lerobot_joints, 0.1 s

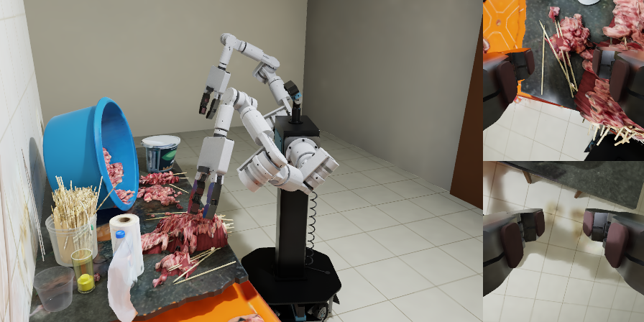R joints 63 47 141 66 -57 96 -17, 445 -468 1036, 35 5 -94, 49 -86 13, 69. L joints -43 45 -4 -104 -100 128 -82, 453 606 938, 26 42 -87, 49 -83 -26, 101. Torso joints 20. Base. Head 0 30. Camera 392 1983 1640, -6 -94 -34, -100 6 0
{"right_j1.pos": 63.5, "right_j2.pos": 47.2, "right_j3.pos": 140.9, "right_j4.pos": 66.5, "right_j5.pos": -56.6, "right_j6.pos": 95.6, "right_j7.pos": -17.1, "right_grip.pos": 68, "left_j1.pos": -42.6, "left_j2.pos": 44.9, "left_j3.pos": -4.2, "left_j4.pos": -104.4, "left_j5.pos": -100.3, "left_j6.pos": 128.1, "left_j7.pos": -82.4, "left_grip.pos": 99, "t1.pos": 20.3, "forward.pos": 0.0, "left.pos": 0.0, "turn_left.pos": 0.0, "pan.pos": 0.0, "tilt.pos": 30.0}

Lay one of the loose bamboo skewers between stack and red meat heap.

{"right_j1.pos": 63.5, "right_j2.pos": 47.3, "right_j3.pos": 140.9, "right_j4.pos": 66.5, "right_j5.pos": -56.6, "right_j6.pos": 95.6, "right_j7.pos": -17.1, "right_grip.pos": 72, "left_j1.pos": -42.6, "left_j2.pos": 45.0, "left_j3.pos": -4.2, "left_j4.pos": -104.4, "left_j5.pos": -100.3, "left_j6.pos": 128.1, "left_j7.pos": -82.4, "left_grip.pos": 99, "t1.pos": 20.3, "forward.pos": 0.0, "left.pos": 0.0, "turn_left.pos": 0.0, "pan.pos": -0.1, "tilt.pos": 30.1}
